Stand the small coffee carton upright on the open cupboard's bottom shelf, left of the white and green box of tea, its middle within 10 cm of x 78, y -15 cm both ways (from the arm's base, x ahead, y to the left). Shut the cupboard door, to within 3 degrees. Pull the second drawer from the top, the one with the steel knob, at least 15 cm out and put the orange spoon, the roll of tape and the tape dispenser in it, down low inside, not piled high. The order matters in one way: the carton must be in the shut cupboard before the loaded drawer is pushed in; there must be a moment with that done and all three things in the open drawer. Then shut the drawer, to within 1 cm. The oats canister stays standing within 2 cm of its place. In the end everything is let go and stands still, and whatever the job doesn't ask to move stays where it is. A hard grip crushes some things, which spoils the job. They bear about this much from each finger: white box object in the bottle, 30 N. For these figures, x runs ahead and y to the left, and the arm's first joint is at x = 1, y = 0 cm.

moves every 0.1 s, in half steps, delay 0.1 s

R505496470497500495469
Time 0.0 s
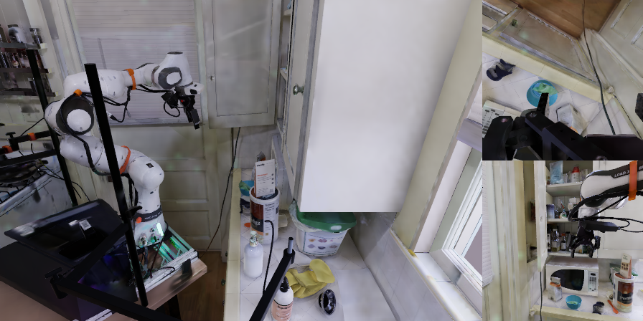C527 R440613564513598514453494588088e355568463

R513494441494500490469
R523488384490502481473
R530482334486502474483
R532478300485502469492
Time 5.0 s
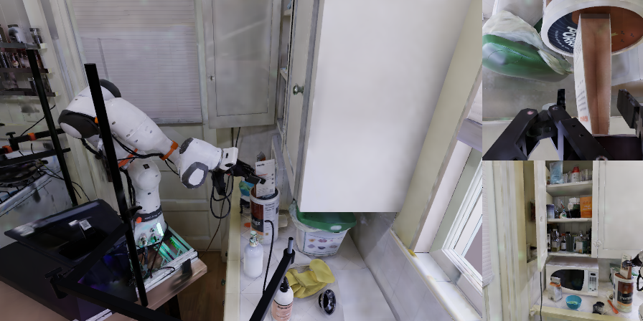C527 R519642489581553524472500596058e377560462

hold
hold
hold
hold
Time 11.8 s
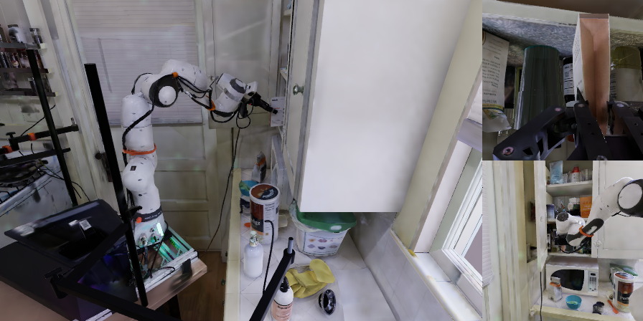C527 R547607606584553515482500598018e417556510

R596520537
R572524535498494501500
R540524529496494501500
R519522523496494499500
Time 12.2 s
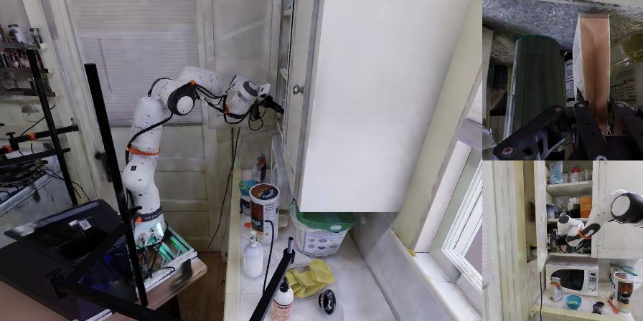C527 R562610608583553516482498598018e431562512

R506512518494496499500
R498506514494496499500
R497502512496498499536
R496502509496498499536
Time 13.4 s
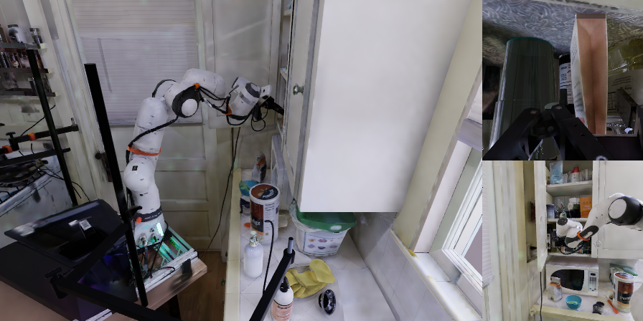C527 R563612611583553516481500598054e434564513

hold
hold
hold
hold
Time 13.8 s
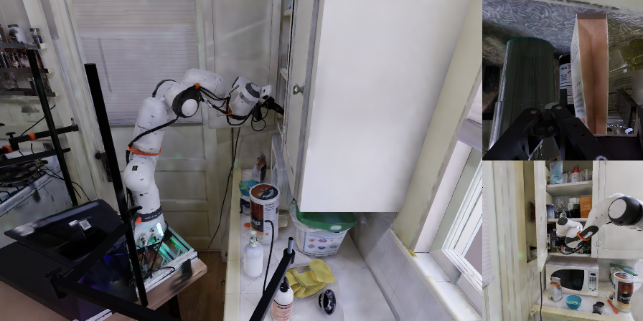C527 R563613611583553516480501598054e434564514

hold
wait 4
R482496498
R467494494
R429488486
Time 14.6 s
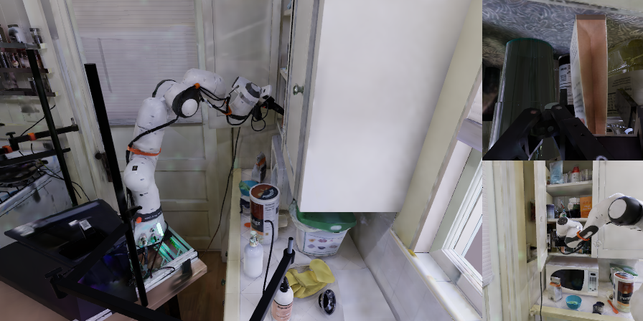C527 R563613611583554517480500598054e433564513

R393484475
R347482459
R316484445
R295488429
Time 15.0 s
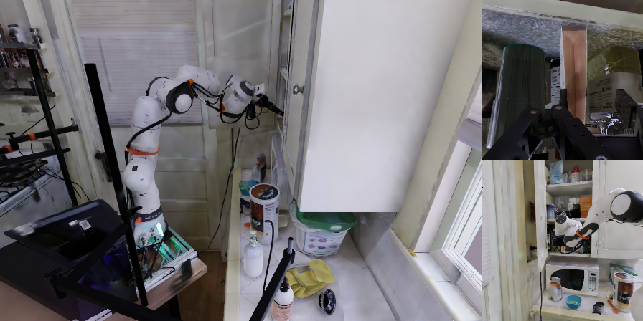C527 R552611613582555518478500598054e425560512

R284494414501506496500
R283496404501506496500
R285498396501506496500
R288498391501508496460
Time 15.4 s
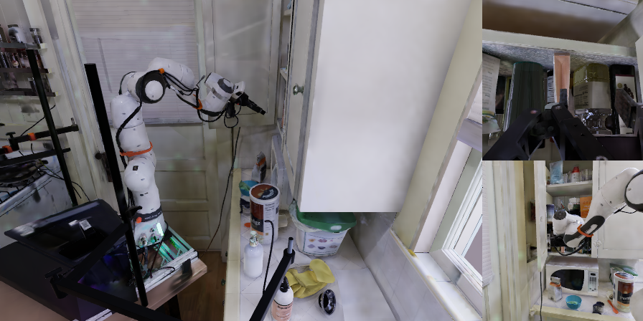C527 R524608609581555519477500597054e400553508

R293496390501506496460
R298494395500506494460
R303496398500506494460
R311498417498508493469
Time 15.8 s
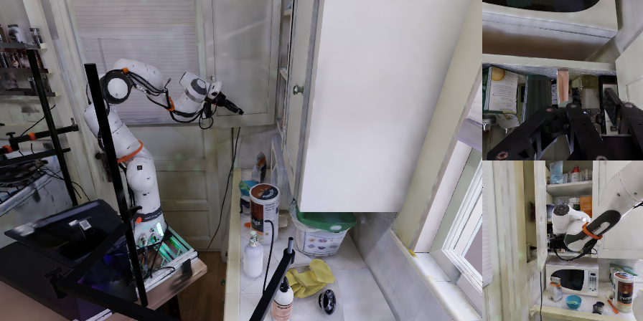C527 R495606601581555519478499597026e373554498

R318500435498510493479
R329500467496512493488
R340502497496514493500
R351504532496518493500
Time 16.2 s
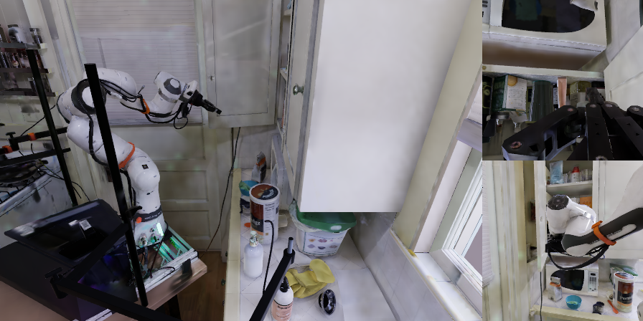C527 R467605597582554517479501598000e356561484

R363504562496520493500
R378502589496522493500
R392498609498524493500
R449500619499522496500
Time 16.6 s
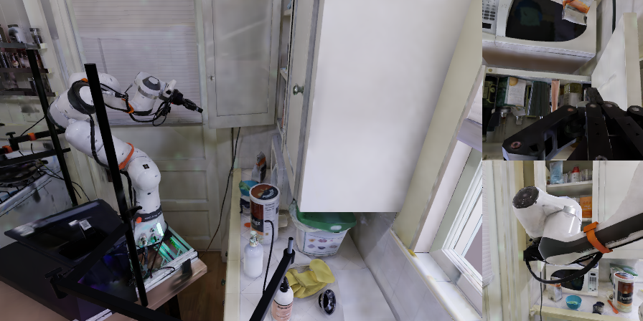C527 R442605606585551510484506599000e351564485

R498500623500522498500
R573500620502518500500
R627498617502516499500e595474656
R636496597504512499500e593480631
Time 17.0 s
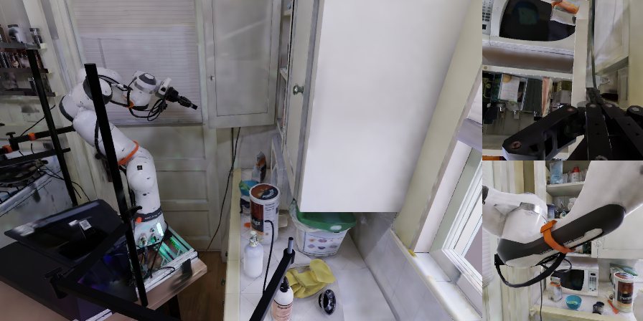C527 R438605623587550504491508599000e354562502

R623496577505510497500
R575494552507506498500
R537494534505502495500
R514494520506500493500
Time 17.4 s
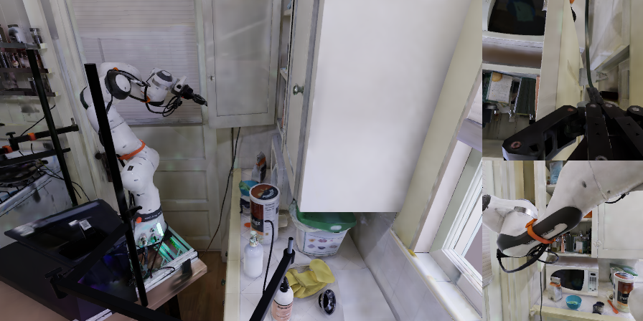C527 R454606633585552500495508600000e365560517

R507494512504502491500
R509496504504502491500
R514498502502504490500
R515498500502504492500
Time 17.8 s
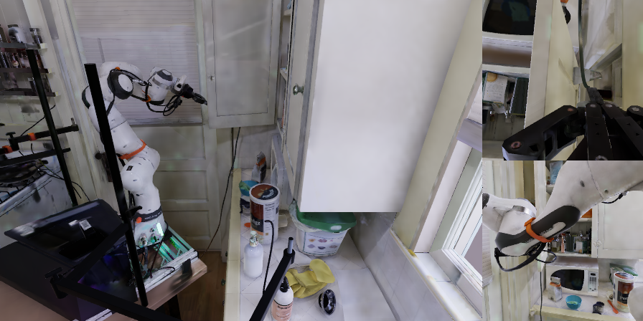C527 R453605634586551501494507600000e366559518

R513502497501504494500
R509500498
hold
hold
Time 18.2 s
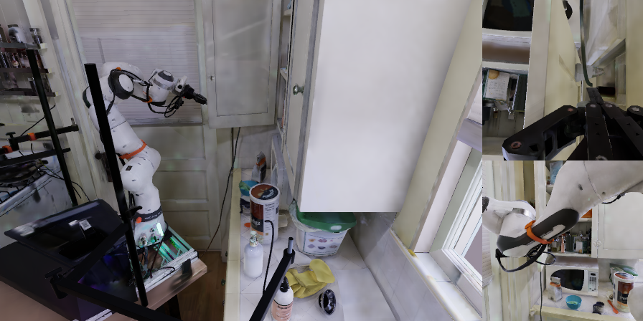C527 R455605634587549500496507600000e366560519

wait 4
R501498490
R504498483
R509500465
R511502449
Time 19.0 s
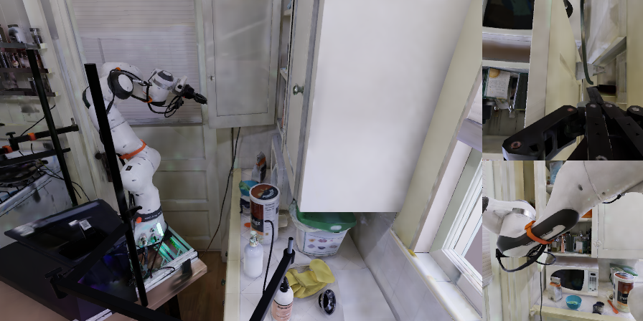C527 R455604634587548500497506600000e365560518

R517508424
R523510409
R536512383498494501500
R547514357498494501500
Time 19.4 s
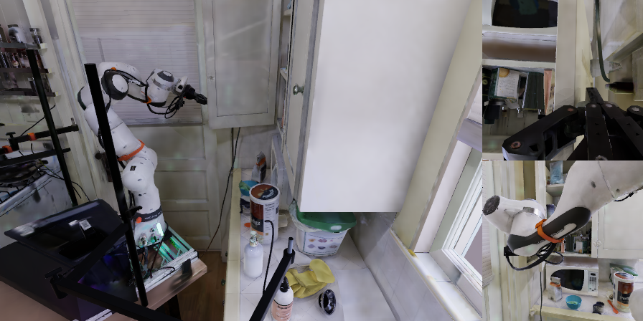C527 R458603625588548500498505600000e363559511

R561514342498494501500
R573516333497494503500
R587518334497494503500
R594520340497494505500
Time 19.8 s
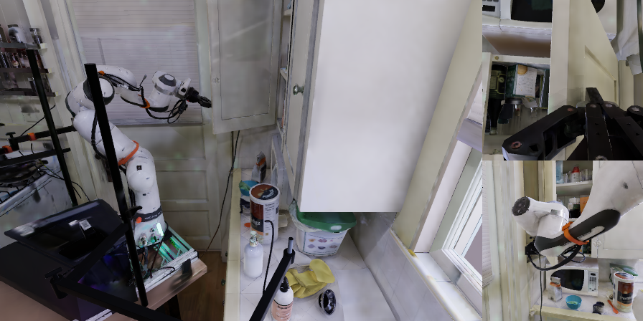C527 R468602605588547500497505600000e356560499

R598524351497494505500
R599526362497494505500
R606526376497492503500
R611526386497492503500
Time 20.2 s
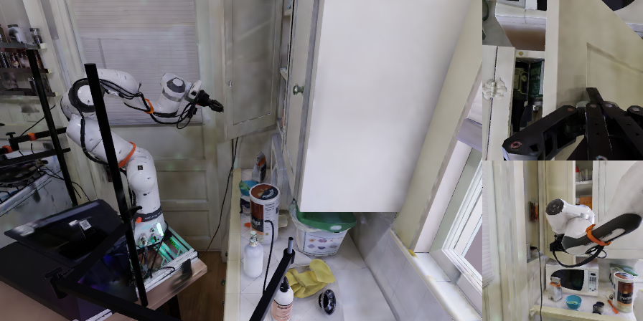C527 R484601584588548500497504600000e352562493

R624528395497492503500
R632528403495492505500
R642530419496492507500
R649532433496492507500
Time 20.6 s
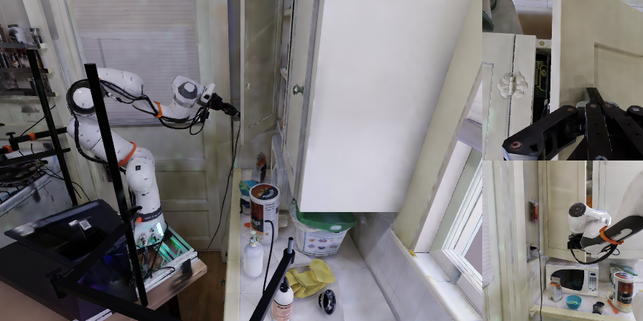C527 R502601567588547501497504600000e355561494

R655532451496492507500
R660530464496492507500
R649528482498492508500
R640528494498492508500
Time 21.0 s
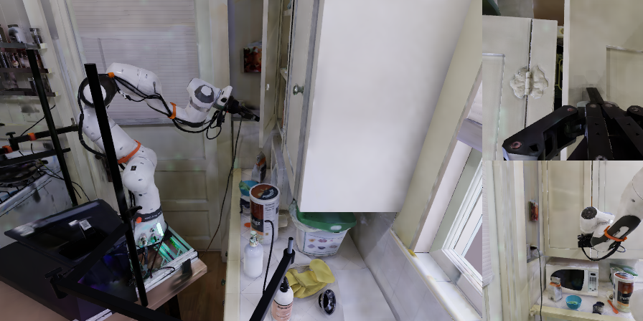C527 R522601557588547501497505600000e367556500

R616526505500490508500
R598526511500490508500
R575524515499490506500
R558524515499492506500
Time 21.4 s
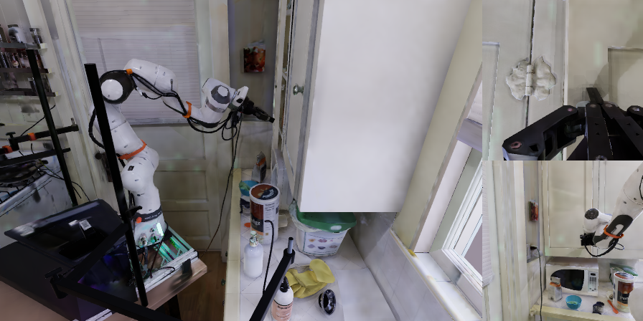C527 R537602554587548502496504600000e381553503

R542524515499492504500
R531524514499492504500
R521524514497492503500
R515526514499494504500
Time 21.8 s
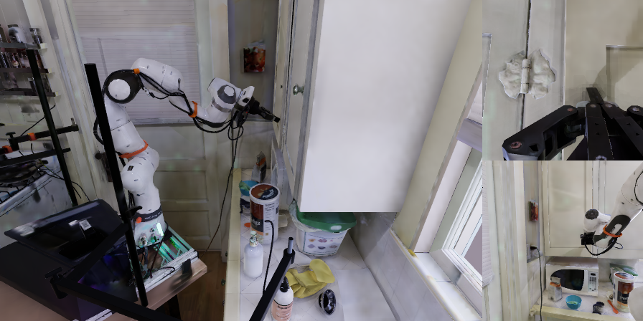C527 R543602554587549502495504600000e387552503

R511526513499494504500
R509526513499494504500
R510526511499494504500
R510526511499494504500
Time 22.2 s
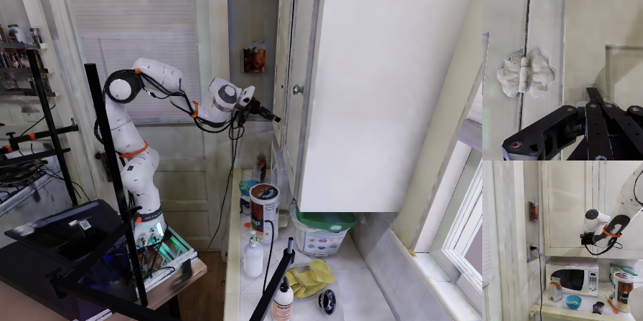C527 R543602555587548503495504600000e388552504

R508524510499496504500
R506518508
R505508505
hold
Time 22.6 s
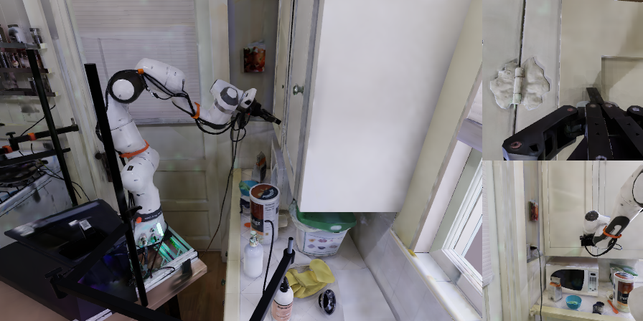C527 R544605556586550504493505600000e390552504

hold
R498496500
R497498497
R497498497
